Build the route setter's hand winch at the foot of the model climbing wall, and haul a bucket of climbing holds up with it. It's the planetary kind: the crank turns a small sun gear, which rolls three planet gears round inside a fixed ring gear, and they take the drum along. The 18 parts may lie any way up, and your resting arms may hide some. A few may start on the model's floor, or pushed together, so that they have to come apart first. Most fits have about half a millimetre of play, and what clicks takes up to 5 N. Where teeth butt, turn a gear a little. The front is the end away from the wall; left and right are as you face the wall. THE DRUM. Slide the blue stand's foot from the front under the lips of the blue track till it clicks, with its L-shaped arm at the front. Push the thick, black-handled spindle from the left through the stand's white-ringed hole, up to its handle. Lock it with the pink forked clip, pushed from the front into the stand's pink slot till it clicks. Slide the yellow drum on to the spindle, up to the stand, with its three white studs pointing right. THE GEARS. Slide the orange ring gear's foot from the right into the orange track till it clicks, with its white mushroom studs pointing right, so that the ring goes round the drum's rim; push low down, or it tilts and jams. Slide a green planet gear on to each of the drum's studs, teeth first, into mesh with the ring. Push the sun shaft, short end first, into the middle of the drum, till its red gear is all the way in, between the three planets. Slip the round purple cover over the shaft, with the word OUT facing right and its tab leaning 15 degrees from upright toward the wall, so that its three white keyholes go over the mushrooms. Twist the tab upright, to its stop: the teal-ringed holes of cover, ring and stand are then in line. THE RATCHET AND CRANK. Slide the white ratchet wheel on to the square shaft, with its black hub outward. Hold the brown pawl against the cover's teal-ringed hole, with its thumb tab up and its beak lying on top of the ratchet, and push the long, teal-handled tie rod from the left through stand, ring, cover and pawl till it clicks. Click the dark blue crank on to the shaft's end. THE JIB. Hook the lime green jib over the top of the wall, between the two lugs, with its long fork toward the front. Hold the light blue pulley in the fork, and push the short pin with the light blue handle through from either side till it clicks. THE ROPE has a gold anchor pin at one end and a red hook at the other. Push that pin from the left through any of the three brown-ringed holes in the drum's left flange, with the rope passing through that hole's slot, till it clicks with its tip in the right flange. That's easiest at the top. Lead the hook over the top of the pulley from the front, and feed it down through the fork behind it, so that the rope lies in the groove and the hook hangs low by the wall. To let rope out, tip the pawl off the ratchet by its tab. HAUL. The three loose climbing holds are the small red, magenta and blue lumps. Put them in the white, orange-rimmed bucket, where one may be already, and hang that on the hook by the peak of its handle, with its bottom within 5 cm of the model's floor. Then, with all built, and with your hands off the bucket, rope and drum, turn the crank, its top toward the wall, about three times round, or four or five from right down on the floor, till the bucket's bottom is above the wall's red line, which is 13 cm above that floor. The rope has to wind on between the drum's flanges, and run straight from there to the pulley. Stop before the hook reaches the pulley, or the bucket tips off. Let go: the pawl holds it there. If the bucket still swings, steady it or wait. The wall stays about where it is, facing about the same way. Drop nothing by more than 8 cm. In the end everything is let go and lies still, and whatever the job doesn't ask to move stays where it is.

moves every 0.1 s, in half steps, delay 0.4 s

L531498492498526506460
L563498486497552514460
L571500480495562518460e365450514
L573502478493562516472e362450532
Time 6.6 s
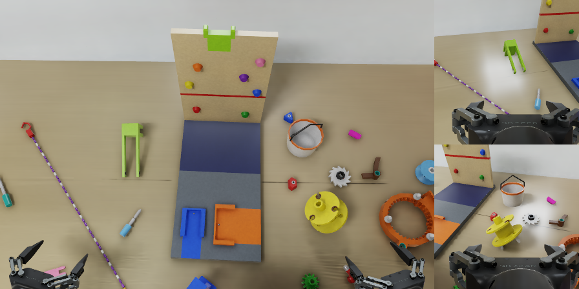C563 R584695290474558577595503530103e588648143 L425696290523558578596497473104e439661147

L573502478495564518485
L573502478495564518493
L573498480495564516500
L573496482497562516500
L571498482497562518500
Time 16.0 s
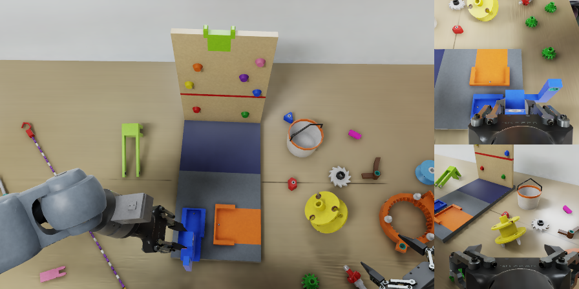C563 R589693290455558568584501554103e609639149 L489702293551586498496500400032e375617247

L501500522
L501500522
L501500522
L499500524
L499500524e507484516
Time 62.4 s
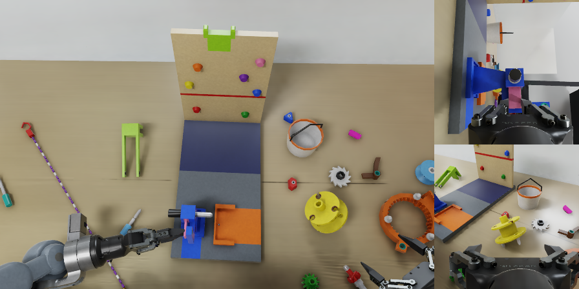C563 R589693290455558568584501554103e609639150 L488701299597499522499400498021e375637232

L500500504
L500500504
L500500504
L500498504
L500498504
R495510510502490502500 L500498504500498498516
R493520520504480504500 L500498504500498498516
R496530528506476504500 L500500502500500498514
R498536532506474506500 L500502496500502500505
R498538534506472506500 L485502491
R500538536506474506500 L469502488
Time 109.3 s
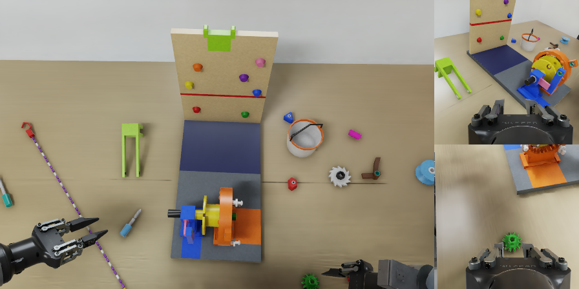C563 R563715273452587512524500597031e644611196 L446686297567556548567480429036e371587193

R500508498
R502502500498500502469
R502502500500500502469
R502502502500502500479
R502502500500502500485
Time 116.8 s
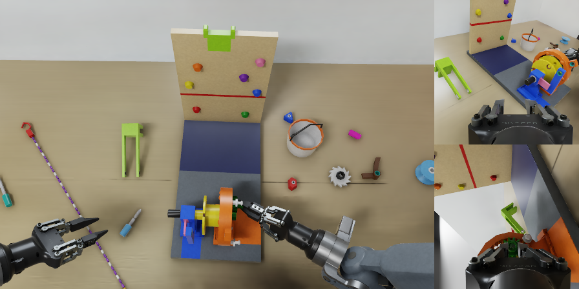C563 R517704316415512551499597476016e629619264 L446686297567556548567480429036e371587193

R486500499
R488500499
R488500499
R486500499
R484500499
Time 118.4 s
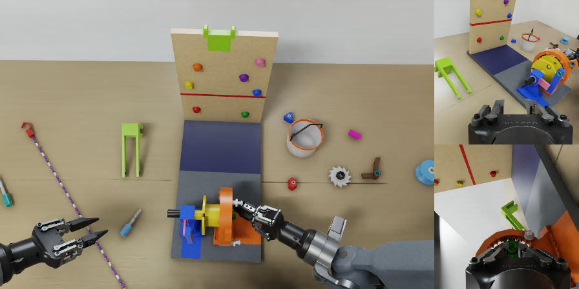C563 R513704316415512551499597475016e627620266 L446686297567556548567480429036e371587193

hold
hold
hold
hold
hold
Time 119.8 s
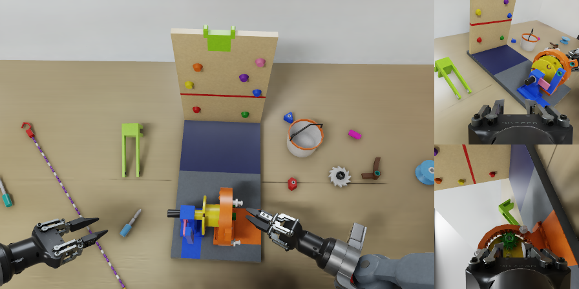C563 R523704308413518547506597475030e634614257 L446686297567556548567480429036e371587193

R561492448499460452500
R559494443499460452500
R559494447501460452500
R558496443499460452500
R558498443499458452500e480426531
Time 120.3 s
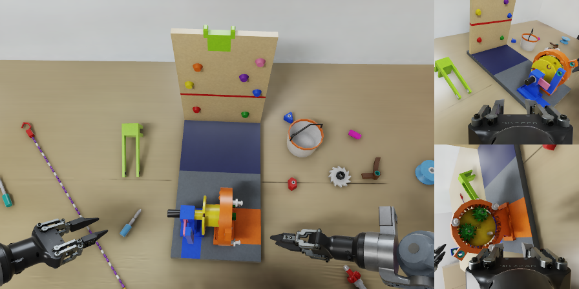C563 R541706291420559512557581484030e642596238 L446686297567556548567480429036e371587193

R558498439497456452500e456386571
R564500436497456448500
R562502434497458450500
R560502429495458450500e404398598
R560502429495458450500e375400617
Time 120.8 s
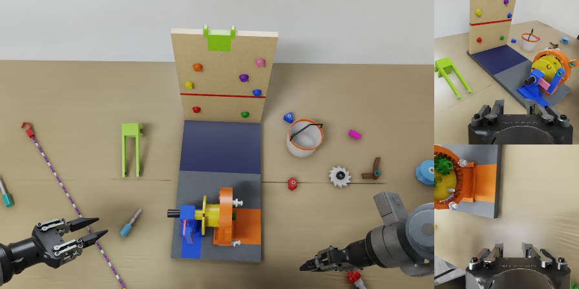C563 R556707278451586489586550508030e640586235 L446686297567556548567480429036e371587193

R565504426495456448500
R535504448494474472500
R501500476494492494500e470492524
Re488494507
hold
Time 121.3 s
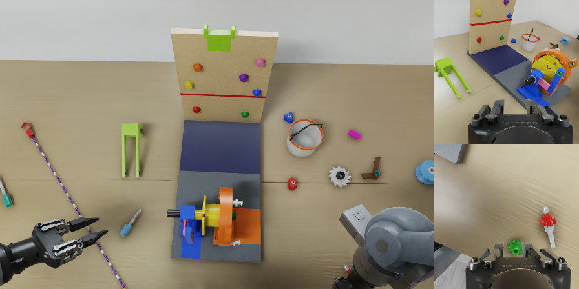C563 R574708263504597478590506542030e620561257 L446686297567556548567480429036e371587193

hold
hold
R500516498502514500500
R500530494502528500500
R505538490498532500500e486516527
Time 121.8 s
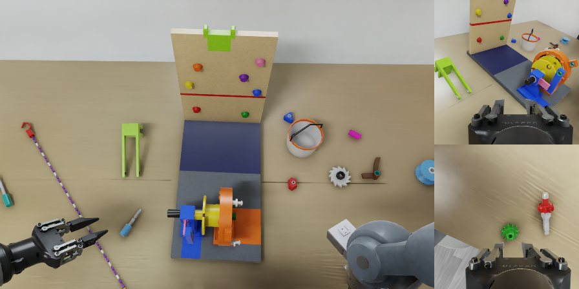C563 R576708258514596476587500549030e611558265 L446686297567556548567480429036e371587193

R504538492498530498500e484518531
R508538494500522496500
R507538490500514498500
R505534490500506500500
R505530490
R502518494
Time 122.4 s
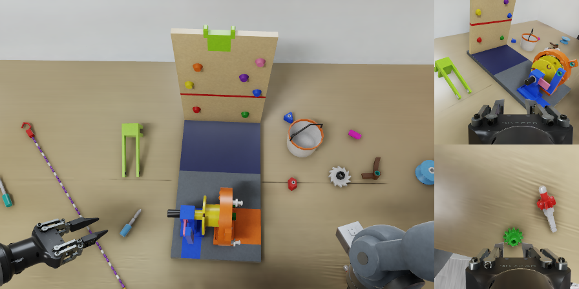C563 R576716256508596474596499528030e610562270 L446686297567556548567480429036e371587193

R500506498
R500500504500500500469
R500500504500500500469
R500500504500500500478
R502500502500500500485
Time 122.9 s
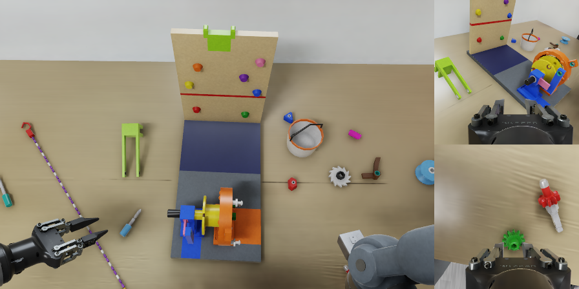C563 R577723254507596474597499523030e611569273 L446686297567556548567480429036e371587193

R502500502500500500485
R500500502500500500485
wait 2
R502476500
R502452500
R496438498
R496436496
R498462496
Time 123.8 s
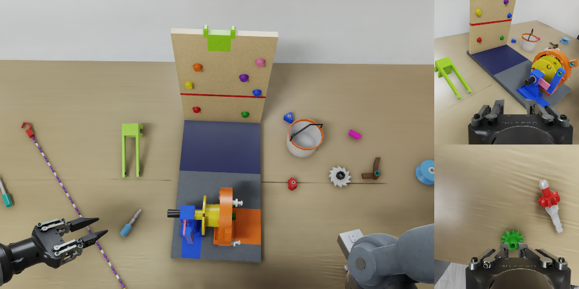C563 R577722255507596474597499523015e611568272 L446686297567556548567480429036e371587193

R498488496e492484494
R498498492e492494504
R498498496
R498498496
R498498496
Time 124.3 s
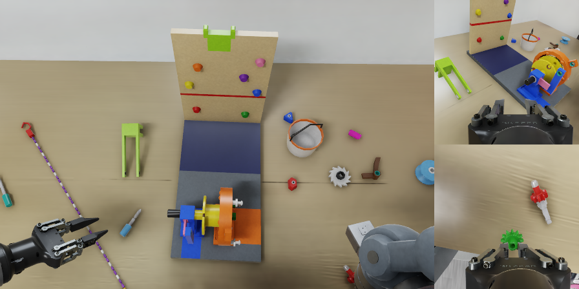C563 R577711255507596474597499523015e611557264 L446686297567556548567480429036e371587193

R498498496
hold
hold
hold
hold
R472500524505496522490
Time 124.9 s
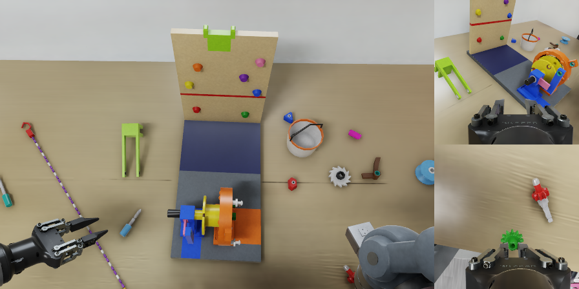C563 R577710255507596474597499523015e612557263 L446686297567556548567480429036e371587193

R447500547509494545490
R440500565513496555490
R436498568513496557490e550534461
R438498570511496557490e529536490
R444500569511494557490
R442504569511494557490
R442504571513494557490e520582529
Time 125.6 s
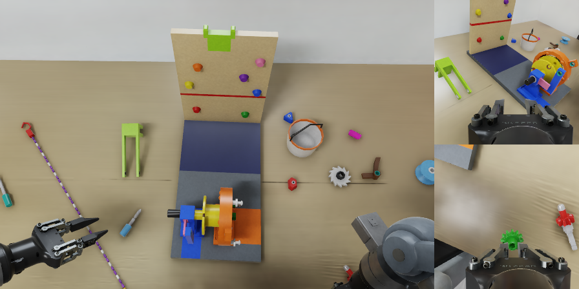C563 R562709265470593480589535530015e625565253 L446686297567556548567480429036e371587193

R442504569511496557490e505586546
R446508565509494555490
R450508561509494551490
R454510557509494547490
R459510552510496541490
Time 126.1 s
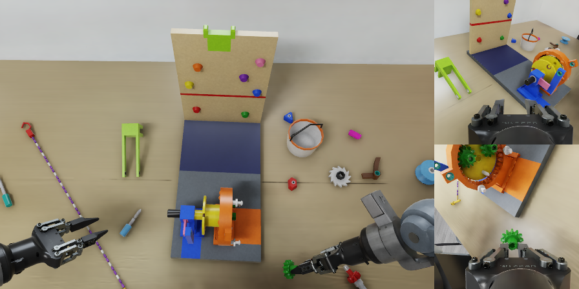C563 R545707280430569484560570540015e631579255 L446686297567556548567480429036e371587193

R463512546508496537490
R472510538506498530490
R478510533505498522490
R478508529505498520490
R476504529505498522490
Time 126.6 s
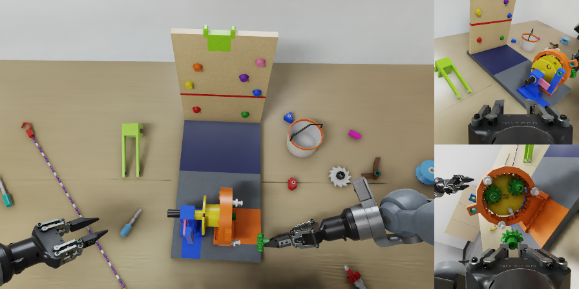C563 R531706293407532484521585549015e625602270 L446686297567556548567480429036e371587193

R489508515503498512490
R500510508
R504502504
hold
hold
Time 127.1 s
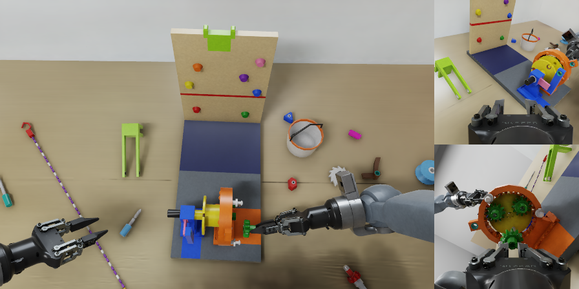C563 R524706300402512482500585553015e618617277 L446686297567556548567480429036e371587193

R494502498
R484504495500498500490
R474504494
R470502496
R482500499
R494498500e492494508
Re494494506
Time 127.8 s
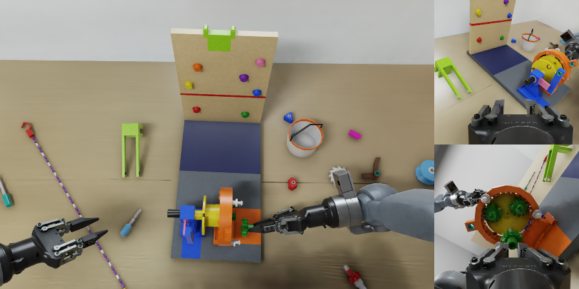C563 R522707301402512482500585553015e616619278 L446686297567556548567480429036e371587193

hold
hold
hold
R496498498498498498490
R492498498
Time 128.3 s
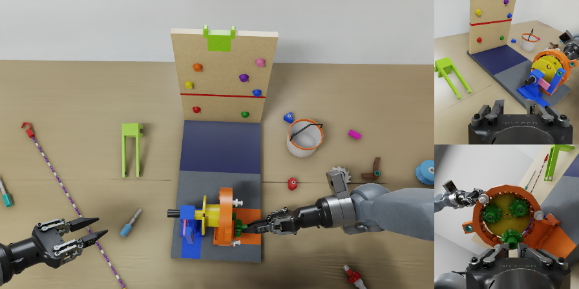C563 R519708301402512481500585553015e614619280 L446686297567556548567480429036e371587193

R490500499
R490500499
R490500499
R488500501
R486500501e485494513
R486498501e485492513
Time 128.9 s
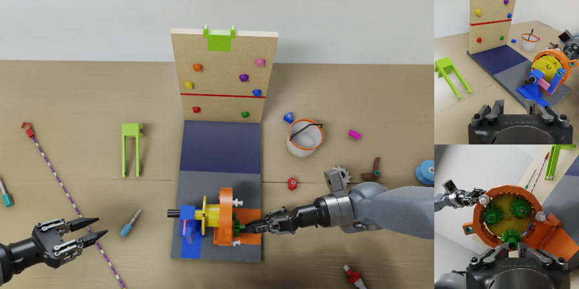C563 R518707300403512480500585553015e613618281 L446686297567556548567480429036e371587193

R488498499
R492500502
R490500501
R488500501
R486498501
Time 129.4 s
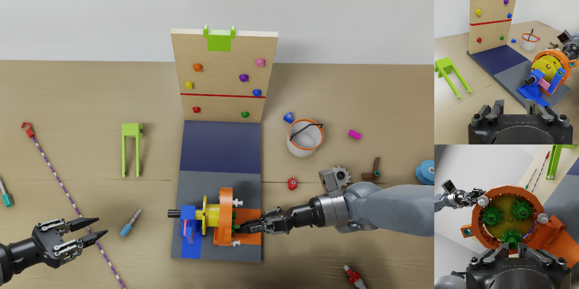C563 R515707300403512480500585552015e611617282 L446686297567556548567480429036e371587193

R488498501
R488498501
R488498501
R486498501e485494511
R488498501e485494511
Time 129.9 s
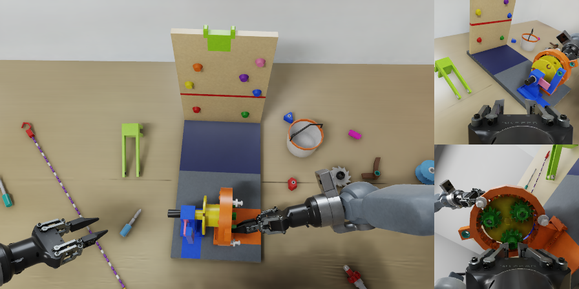C563 R513707300403512480500585552015e610617283 L446686297567556548567480429036e371587193

R490498501
R500500500
hold
hold
hold
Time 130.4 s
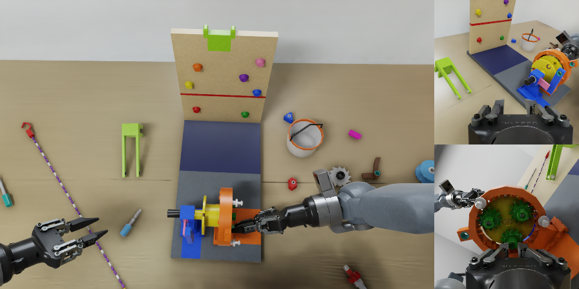C563 R512707300403513480500585552015e609617284 L446686297567556548567480429036e371587193

R498500500500500500516
R498500500500500500516
R500500500500500500514
R500500502500500500505
hold
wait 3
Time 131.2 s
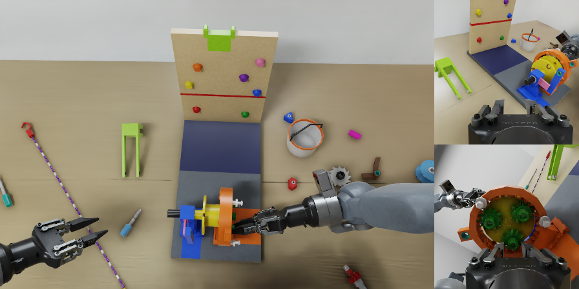C563 R512707300403512480500585552030e609617284 L446686297567556548567480429036e371587193

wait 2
R516500501
R532498504
R562494508502502496500
R580488507504504494500
R585478487513510487496
R580472461519514481500
R590466443523520477500e607410378
R598470434528522474500e612418334
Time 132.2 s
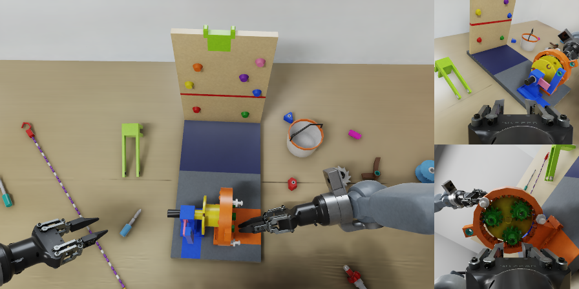C563 R520706302403513481501585553030e613614280 L446686297567556548567480429036e371587193

R592476435527524478500
R578480443527522480500
R559486457521516485500
R538486474517512491500
R556496471521514485500e487424489
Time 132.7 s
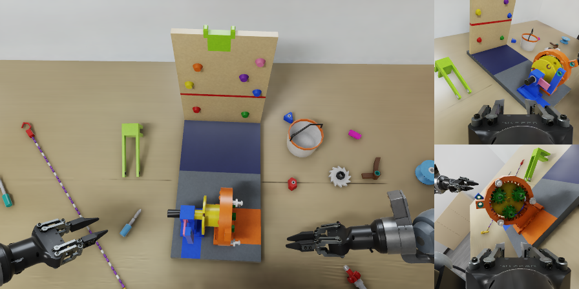C563 R549702290408539505532566568027e636594252 L446686297567556548567480429036e371587193

R577506455523518477500e473404516
R594520438524522473500
R600524432526522471500
R592530433522520475500
R579530445521518479500e521516385
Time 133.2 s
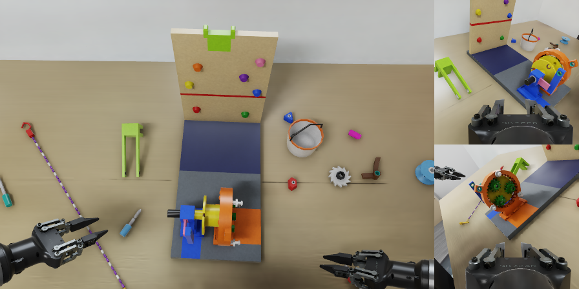C563 R564702281417549525550547573027e642584228 L446686297567556548567480429036e371587193

R562528466521518483500e522530375
R557528477519516485500
R549530477515512487500
R549530481517512487500
R527516492510508495500e500528438
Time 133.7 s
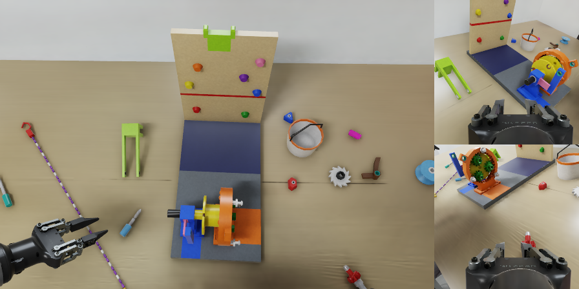C563 R588709266436559550570517570027e641576219 L446686297567556548567480429036e371587193

R508502502
R500498506
hold
hold
hold
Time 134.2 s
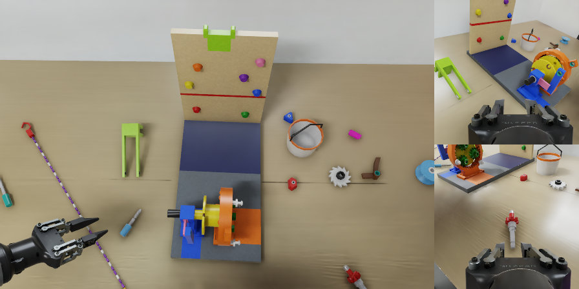C563 R599716261447558562577503564027e642584200 L446686297567556548567480429036e371587193

R483516517502498498500
R468532532504498498500
R464530536
R470528530502500498500
R478524527
R475520523
R485510513
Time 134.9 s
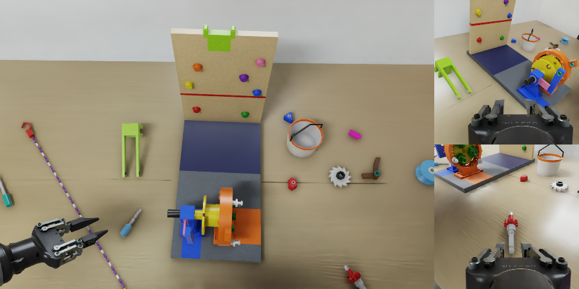C563 R595719265447557562577501564027e644588202 L446686297567556548567480429036e371587193

R494502506
R500500502500500500473
R500500502500500500473
R500500502500500500483
R500500500500500500491
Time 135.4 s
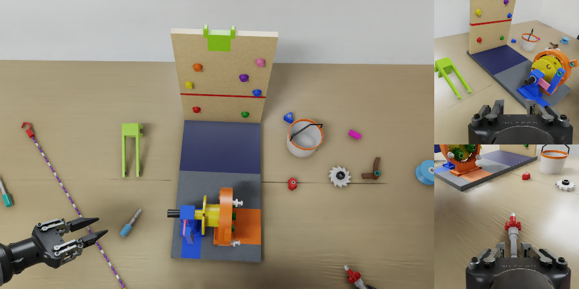C563 R590724270448557563577500564027e645594206 L446686297567556548567480429036e371587193

R500500500500500500491
R500500500500500500491
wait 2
R500474500
R500450500
R498436502
R494434504e479454443
R494460504e486474459
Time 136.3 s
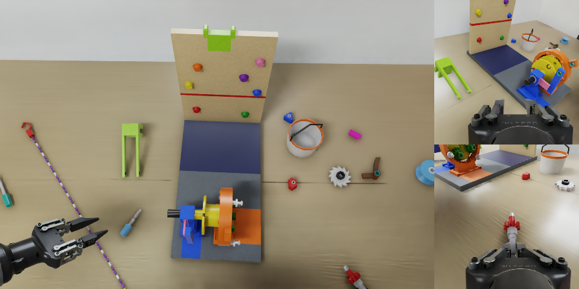C563 R590724270448558563577500564009e645593205 L446686297567556548567480429036e371587193

R494484504
R494498500
R496498498
R496498498
R496498498
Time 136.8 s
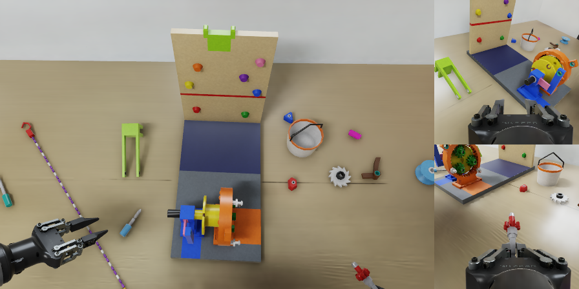C563 R591712271448558563577499564009e642584195 L446686297567556548567480429036e371587193

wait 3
R471494518506488494491
R444488539513478489491
R420480561519470487491
R412480565521464483491
R408476569523464481491
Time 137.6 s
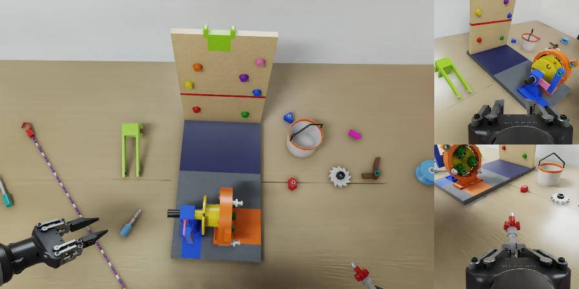C563 R589712271447558562574497567009e642585196 L446686297567556548567480429036e371587193

R408476567523464483491
R406476566523464483491
R410478567523464483491
R408476565523462483491
R410476567523464481491
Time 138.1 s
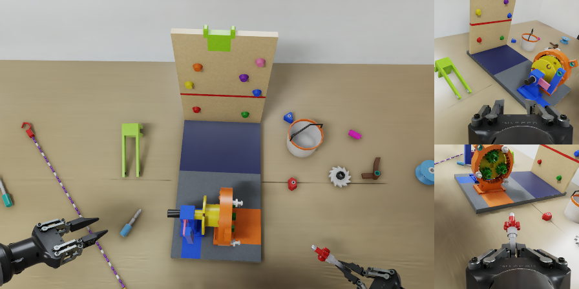C563 R570709284439557555551476582009e644592200 L446686297567556548567480429036e371587193

R412476565521466483491
R414478561521466485491
R456488539513482491491
R491494517
R506502504
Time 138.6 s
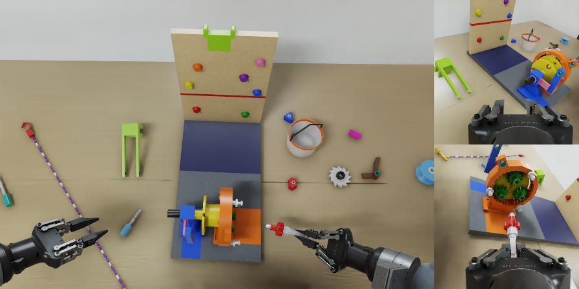C563 R546704300432559544516454587009e646604213 L446686297567556548567480429036e371587193

R504502504
R504502504
R504502504
hold
hold
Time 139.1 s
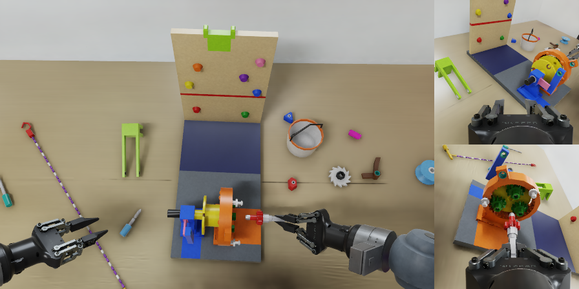C563 R538702306430559540503447585009e646610222 L446686297567556548567480429036e371587193

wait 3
R492500500504500500491
R486502499506500498491
R475504490
R468500492
R478498493
R490498493
R496500496
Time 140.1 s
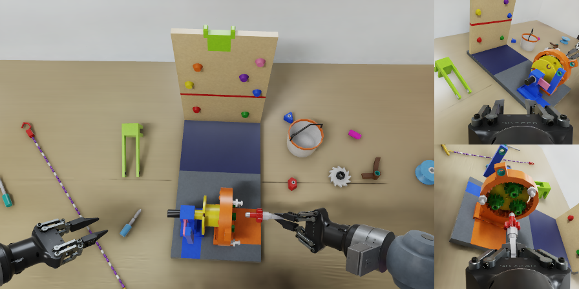C563 R536702307431559542504445583009e646611223 L446686297567556548567480429036e371587193

R498500496
R498500496
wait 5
R498502498
R496504498500500502491
R492502498
R490502499
R490500501
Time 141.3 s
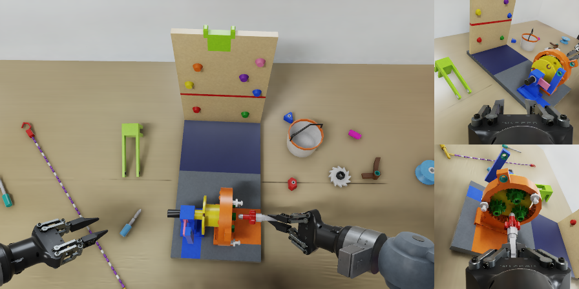C563 R534702306431559542503445583009e645612225 L446686297567556548567480429036e371587193

R488500501
R488500501
R488498499
R488498499
R490498499
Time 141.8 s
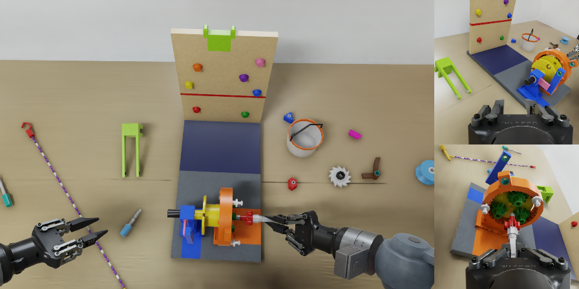C563 R532702306430558542504445583009e645613226 L446686297567556548567480429036e371587193

R490498501
R488500501
R486498501
R492498502
R492500502
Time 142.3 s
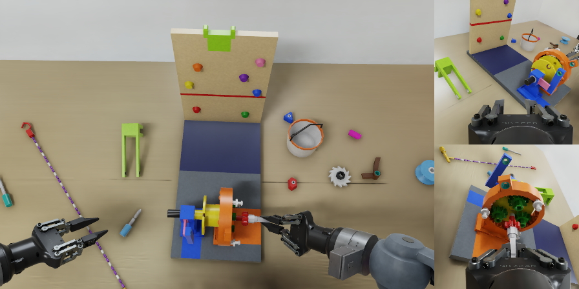C563 R529702306430558541503445583009e645614227 L446686297567556548567480429036e371587193

R490500503
R486500501
R492498502
R492498502
R490500501
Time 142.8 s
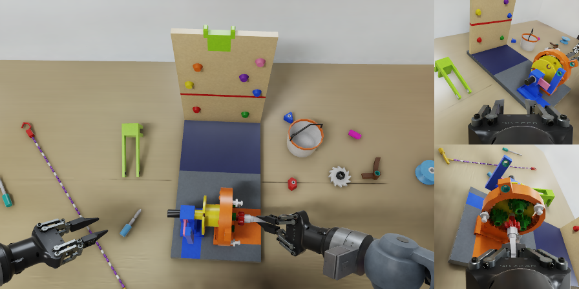C563 R527702306430558541504445583009e644615229 L446686297567556548567480429036e371587193

R486498501
R490498501
R486498501
R484498499
R482498499
